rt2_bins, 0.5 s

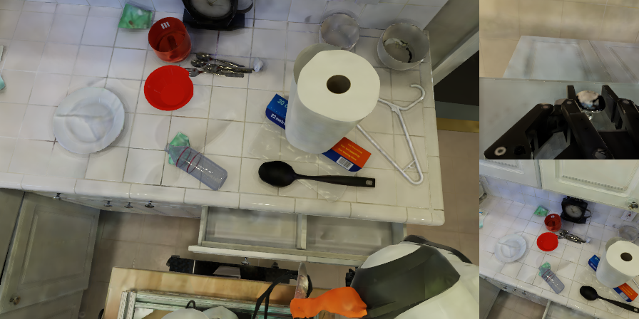R 169 -403 -140, 22 5 -97, -9 100 3, 32. Camera 227 -34 860, 26 3 -97, 10 -100 0

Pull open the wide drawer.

0 105 128 129 127 129 128 255
